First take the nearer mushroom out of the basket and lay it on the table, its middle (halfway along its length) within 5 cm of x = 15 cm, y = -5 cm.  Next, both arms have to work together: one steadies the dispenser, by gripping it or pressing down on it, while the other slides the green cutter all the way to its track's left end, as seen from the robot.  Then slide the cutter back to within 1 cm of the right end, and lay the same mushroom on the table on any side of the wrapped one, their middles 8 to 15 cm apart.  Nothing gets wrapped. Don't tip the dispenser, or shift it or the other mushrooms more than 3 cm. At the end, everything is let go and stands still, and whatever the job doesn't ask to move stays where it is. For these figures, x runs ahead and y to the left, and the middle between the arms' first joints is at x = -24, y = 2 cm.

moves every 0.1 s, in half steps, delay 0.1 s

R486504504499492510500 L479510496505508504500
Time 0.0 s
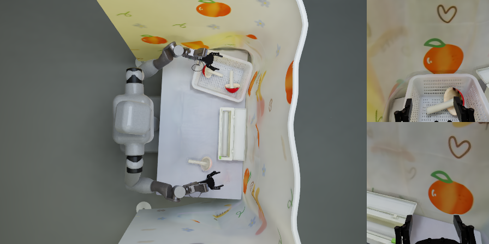C588 R553938184593528524525499403071e419955175 L552938355594526477475504403071e426965345

R469508506498484517500 L461520493509514508500
R447510505495472528500 L430536492518522515500
R430518511495464540500 L407548487523532519500
R426518504491462544500 L395556490526534522500
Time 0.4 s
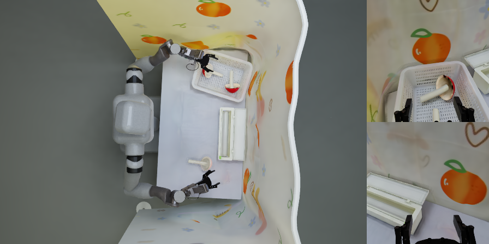C588 R544941187582542539541504409071e418948166 L541942352588535467461509408071e418961352

R424520505491460544500 L393558491527534523500
R436518500493468539500 L409548490522530522500e421434560
R447516501493474532500e505408444 L427538494519524517500e433432555
R466510501498484520500e501434465 L453528499513514511500
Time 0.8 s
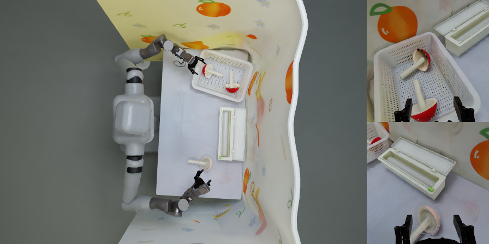C588 R530944189554564554560515422071e419931151 L522952349572552455440516422071e402951362

R483510498497492511500 L474516499506508506500
R493508500499496505500 L490506499e487478517
Le490482515
L498504504
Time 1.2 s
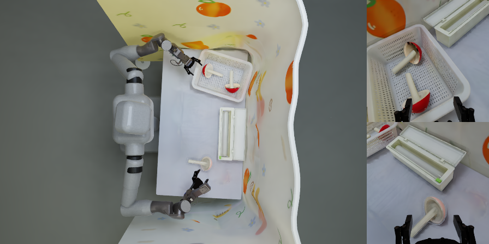C588 R527945189547568556563519425071e419923147 L517954349568556453435517426071e397945367

hold
hold
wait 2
L519516501500492504475
L536532502501484506475
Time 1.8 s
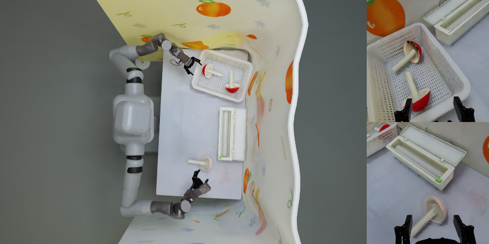C588 R527945189546568556564519425071e419923146 L518955350568557455436517425066e397945367

L557558499500476512484
L572578500500470516500
L576582500498470520500
L575578502496470521500
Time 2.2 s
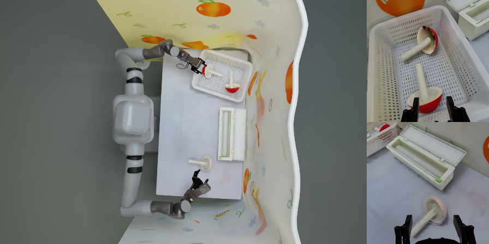C588 R527945189546568557564519425071e419923146 L530968352570565470451512414047e406949368

L562554503496476516500
L546534496494484510500
L531516498496490505500
L517510497497494502500
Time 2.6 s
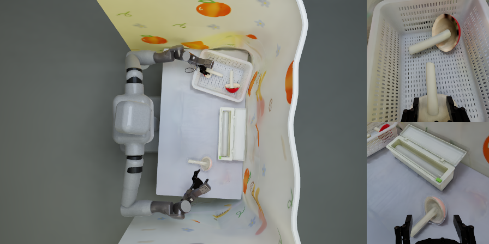C588 R527945189546568557564519425071e419923146 L541979354567571479465505407047e419955366

L508504498
L502502496
hold
hold
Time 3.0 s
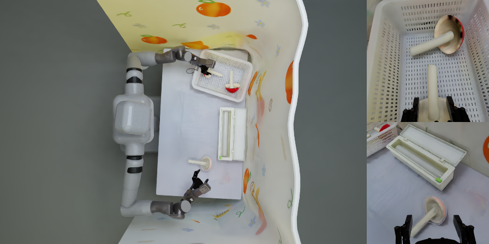C588 R527945189546568557564519425071e419923146 L542979353567571480467504406047e422956365

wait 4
L519520493497502502500
L534536487495502503500
L530532487495502503500
L524524490
L523522491
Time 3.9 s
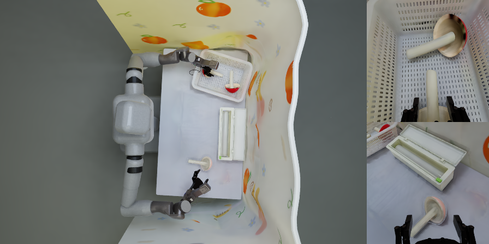C588 R527945189546568557564519425071e419923146 L547985352565572477466501406047e426957364

L520522491
L517518493
L513514495498500501500
L507506496
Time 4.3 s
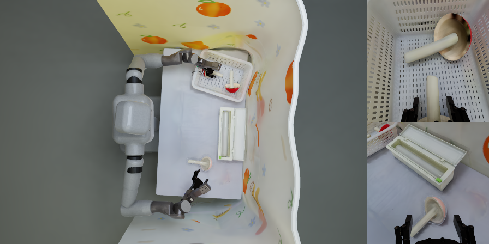C588 R527945189546568557564519425071e419923146 L551989350565572477466501406047e429958363

L507504496
L508508498
L510510497
L510510497
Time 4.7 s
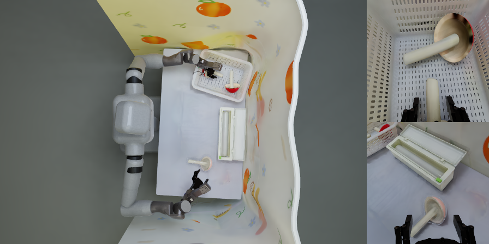C588 R527945189546568557564519425071e419923146 L552991350565572476466500406047e430959362

L509508495
L505504497
hold
hold
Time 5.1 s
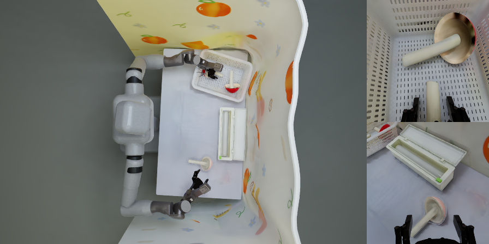C588 R527945189546568557564519425071e419923146 L554992349565572476466500406047e432959361

hold
L500500500499500498460
L500500500500500500460
L498502501500500500466
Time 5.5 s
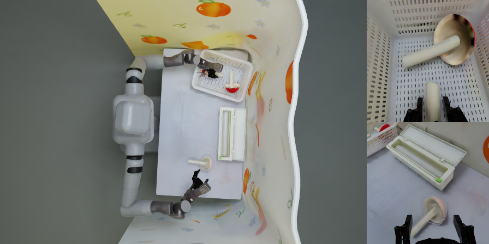C588 R527945189546568557564519425071e419923146 L554992349565572476465500406028e432959361

L498500501500500500479
L498500501500500500479
L498500501500500500479
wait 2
L500494500
L500490500
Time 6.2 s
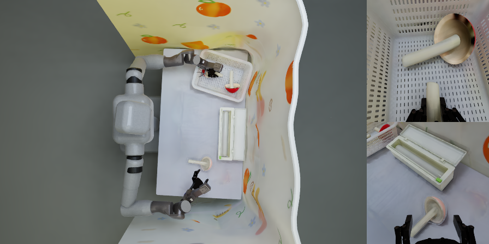C588 R527945189546568557564519425071e419923146 L554992349565572476466500406021e431959361

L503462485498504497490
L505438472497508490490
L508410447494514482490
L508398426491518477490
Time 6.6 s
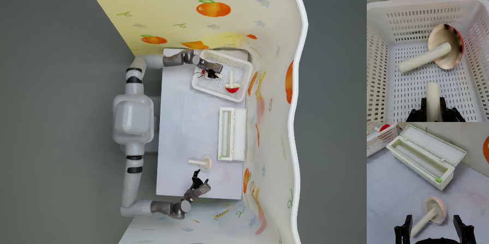C588 R527945189546568557564519425071e419923146 L554984345566569472462499408021e432959362

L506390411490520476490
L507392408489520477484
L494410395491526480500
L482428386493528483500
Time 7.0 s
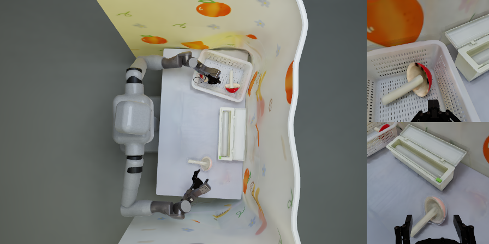C588 R527945189546568557564519425071e419923146 L554964328571557458449500414000e433959361

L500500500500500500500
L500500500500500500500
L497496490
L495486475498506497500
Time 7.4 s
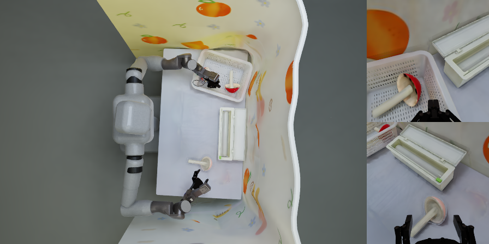C588 R527945189546568557564519425071e419923146 L553961321570554453444501417000e434959360

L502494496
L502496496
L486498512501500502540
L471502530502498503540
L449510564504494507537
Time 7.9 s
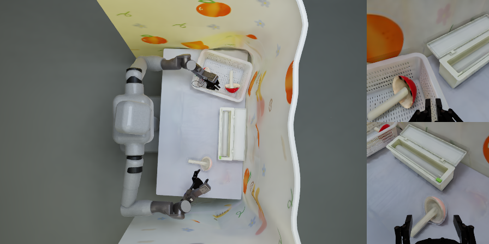C588 R527945189546568557564519425071e419923146 L550960322569554453443500418028e430958362

L430516582505492509518
L422518596508490509506
L420520597508490509500
L433516583507492508500
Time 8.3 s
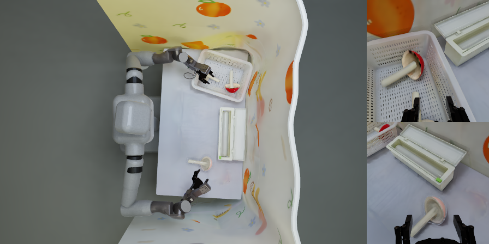C588 R527945189546568557564519425071e419923146 L537963337568559458447500415045e418955366

L444514567505494509500
L464508542503496505500
L482504524
L492500507
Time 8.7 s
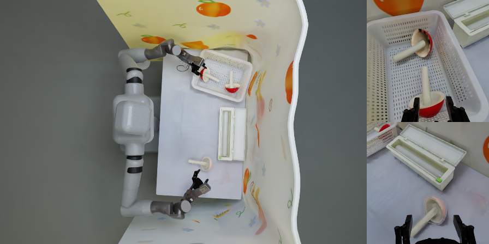C588 R527945189546568557564519425071e419923146 L528965348567563462451500413045e408951368

hold
hold
hold
L520520495503498510500
L541542490506494518500
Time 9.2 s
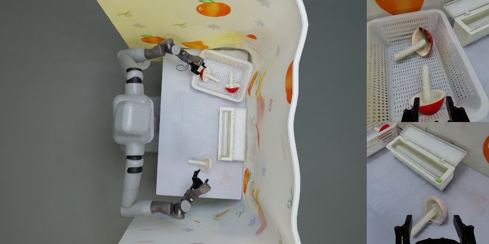C588 R527945189546568557564519425071e419923146 L528966349566565463451500413045e408950368

L538532490505496513500
L539534487503498512500
L545546490505496516500
L534532492504498511500
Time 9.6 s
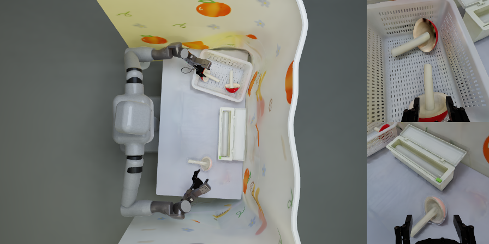C588 R527945189546568557564519425071e419923146 L535974347560573467455497411045e418952371

L531530489
L534544487502498503500
L533552481
L530542480
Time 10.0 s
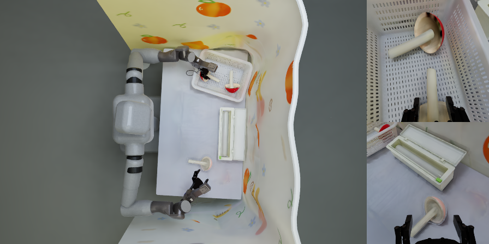C588 R527945189546568557564519425071e419923146 L541982345557576469456497410045e426953370

L522532487
L519526489
L517522493
L514518492
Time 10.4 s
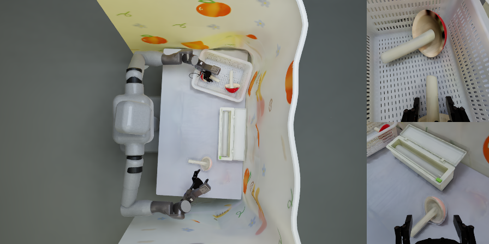C588 R527945189546568557564519425071e419923146 L546988342557576469456496410045e430956367

L512514493
L510512494
L508508498
L508508498
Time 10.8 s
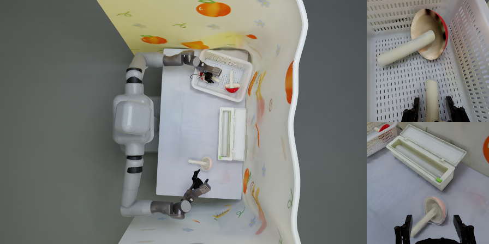C588 R527945189546568557564519425071e419923146 L548991341557576469456496410045e432957365

L508510498
L509512495
L508508498
L503504498
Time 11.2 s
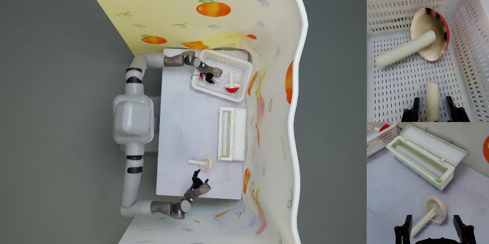C588 R527945189546568557564519425071e419923146 L549993341557576469456496410045e432957365

hold
hold
hold
L503500501502500499460
L500500500500500500460
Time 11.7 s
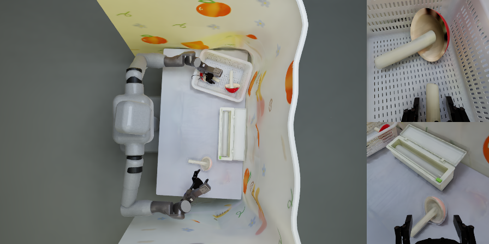C588 R527945189546568557564519425071e419923146 L549993341557576469456497410033e433957364

L500500500500500500467
L500500500500500500479
L500500500500500500479
L500500500500500500479
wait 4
L500498500
L502494499
L505482497499502498490
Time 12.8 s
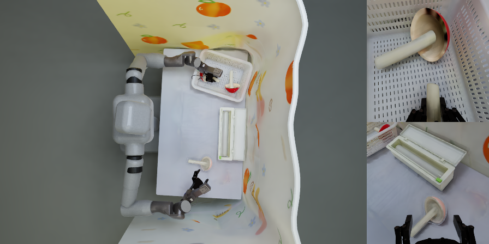C588 R527945189546568557564519425071e419923146 L549993341557576469456496410021e433957365

L509470492500504496490
L517444481501508486490
L523424468500514479490
L531402454499522470490
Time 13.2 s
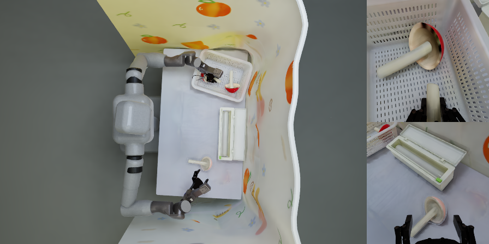C588 R527945189546568557564519425071e419923146 L551986337560573466452498412021e434957365

L539388447500524463490
L528392433498526464490
L515402422498526469490
L485428402494524482490
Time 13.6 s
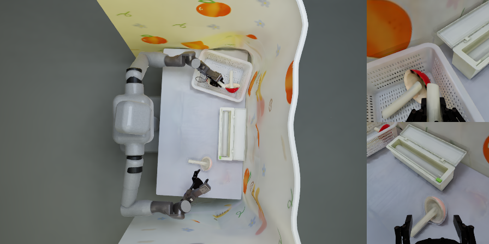C588 R527945189546568557564519425071e419923146 L558965326568557454439510422021e437956366

L461446389492520493490
L448462382493520500490
L444468380492520502490
L447490381497520502490
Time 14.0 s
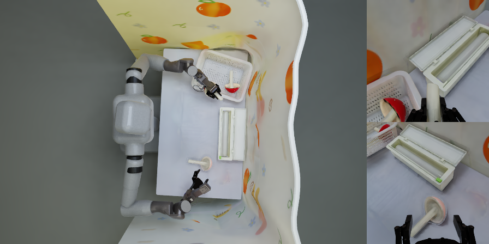C588 R527945189546568557564519425071e419923146 L550956304563552442429509431021e439958363

L452508382502520503490
L461542389508520507490
L471564394513522506490
L476584398517522509490
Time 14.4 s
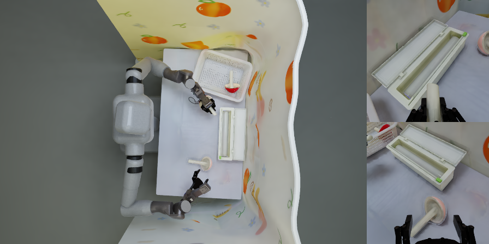C588 R527945189546568557564519425071e419923146 L542961282553556436420509441021e443959358

L479588399519520510490
L478582397517522506490
L477576396516524504490
L481556407510520501490
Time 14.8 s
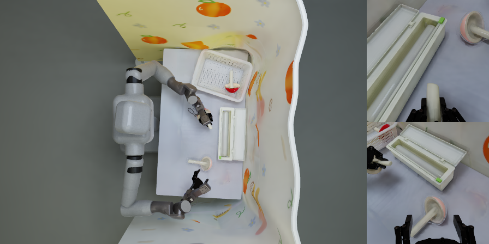C588 R527945189546568557564519425071e419923146 L537978262540566437411511455021e451960352

L484534417503518498490
L490518448501512497490
L493510472500506500490
L499504491
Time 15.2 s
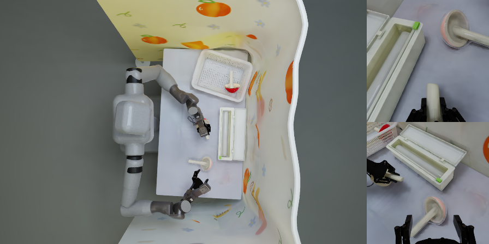C588 R527945189546568557564519425071e419923146 L534984248534568435407512465021e456960345

hold
hold
hold
L502512499
L502522499
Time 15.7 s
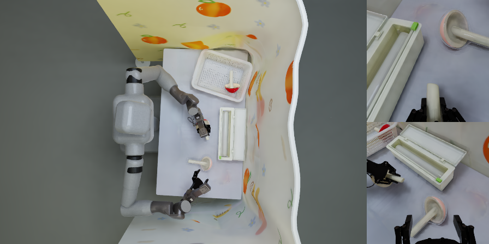C588 R527945189546568557564519425071e419923146 L534985247533568435407512465021e456961345

L498522501
L498518501
L498516501
L498518501
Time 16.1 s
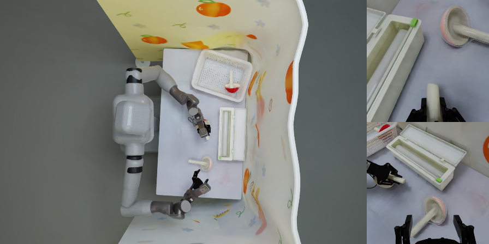C588 R527945189546568557564519425071e419923146 L534988247534568435407512465021e455961345

L498518501
L498512501
L497512499
L499514498
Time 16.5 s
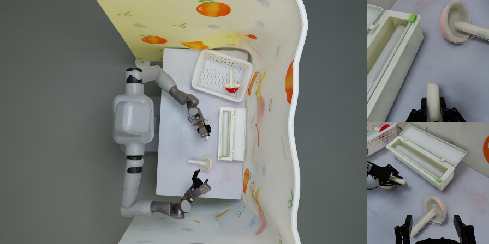C588 R527945189546568557564519425071e419923146 L534991247534568435407512465021e454961344

L498512501
L498506501
hold
hold
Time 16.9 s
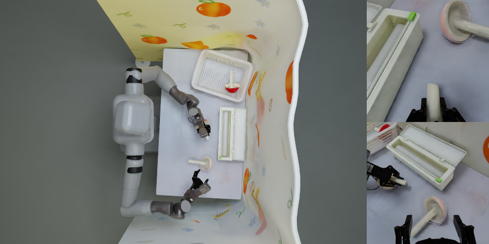C588 R527945189546568557564519425071e420923146 L534992247533568435407512465021e453962344

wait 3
R528522521503496494476 L498502501500500500526
R556546541504492486476 L498502501500500500526
R563562549502490487485 L498498504500500500521
R563564549499488487500 L498492508502500499505
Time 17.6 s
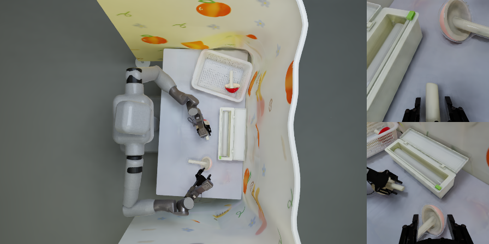C588 R534951194548565559567516428048e424923146 L534992247533568435407512465043e453962345

R564566546496490486500 L492480518
R564566546495490487500 L487468529
R565562548495490487500 L485458539
R569558548496492486500 L487454545502504499500
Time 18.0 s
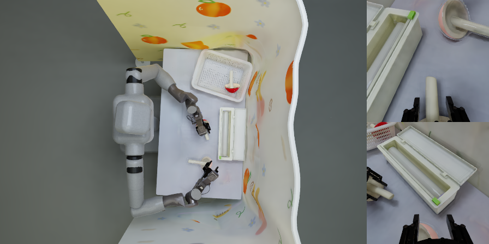C588 R546966203550562561574507433047e434925146 L532988251533569435407512465045e453960348

R557544543500492488500 L510456550507508500500
R546532536499494491500 L534458554512510500500
R528516521 L570458561512510500500
R511504512 L592460567512508500500
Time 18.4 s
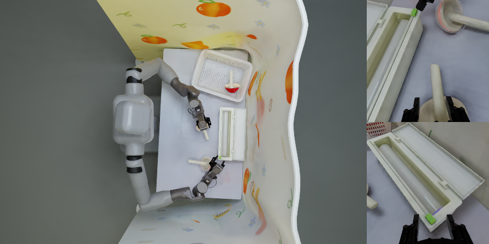C588 R556975210551560562577500436047e443933152 L534981261527573437404512473045e459955356

R505498501 L609456573511506498500
R503500501 L612454574509504499500
L613456575509504499500
L611458572509504499500
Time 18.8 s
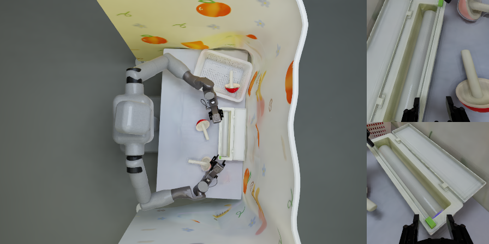C588 R557975211551559562577500437047e444934152 L553974274522577440403512479045e474943359

L598482566512508500500e568416505
L589504557514514501500e566416494
L563520549516512500500
L538520526510508501500
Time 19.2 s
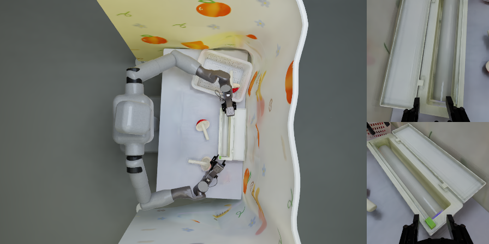C588 R557975211551559562577500436047e444934153 L571972286517582445402513488045e486930359

L516516507505506501500
L510508506e512472505
L505500501e508476509
L505500509
